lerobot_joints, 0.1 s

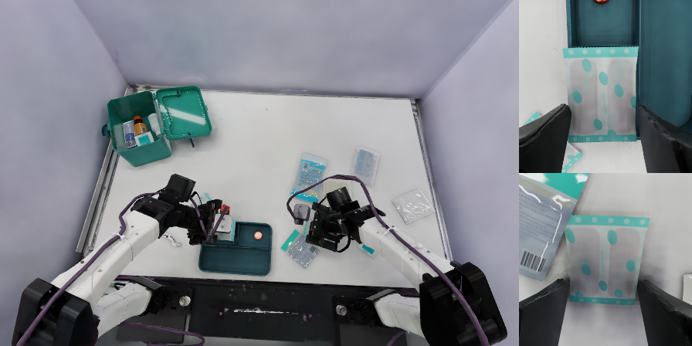R joints 23 87 41 -32 -18 -52, 217 -182 17, 6 36 -93, 98 -20 -2, 62. L joints -19 76 43 -41 41 66, 200 147 83, -2 -68 -74, -100 2 0, 62. Camera 49 10 866, 39 2 -92, 5 -100 0
{"right_j1.pos": 23.4, "right_j2.pos": 87.0, "right_j3.pos": 41.1, "right_j4.pos": -32.4, "right_j5.pos": -17.6, "right_j6.pos": -52.2, "right_grip.pos": 67, "left_j1.pos": -19.0, "left_j2.pos": 76.1, "left_j3.pos": 42.6, "left_j4.pos": -40.8, "left_j5.pos": 40.6, "left_j6.pos": 66.3, "left_grip.pos": 67}

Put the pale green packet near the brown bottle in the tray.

{"right_j1.pos": 23.0, "right_j2.pos": 87.0, "right_j3.pos": 40.6, "right_j4.pos": -31.8, "right_j5.pos": -17.5, "right_j6.pos": -52.8, "right_grip.pos": 62, "left_j1.pos": -18.9, "left_j2.pos": 77.8, "left_j3.pos": 39.4, "left_j4.pos": -36.5, "left_j5.pos": 40.3, "left_j6.pos": 66.3, "left_grip.pos": 54}
